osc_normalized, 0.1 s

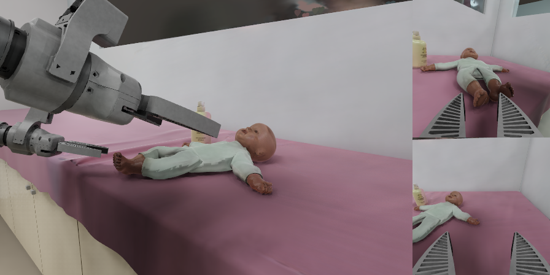R 329 -261 202, 92 0 -40, -1 -100 -1, 119. L 417 195 63, 71 -68 -20, -66 -73 14, 65. Camera 17 -610 275, 71 68 -20, 69 -72 0

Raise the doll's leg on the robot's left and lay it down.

[0.000, 0.000, 0.000, 0.000, 0.000, 0.000, -0.98, 0.053, -0.045, -0.025, 0.004, 0.003, -0.003, -0.09]
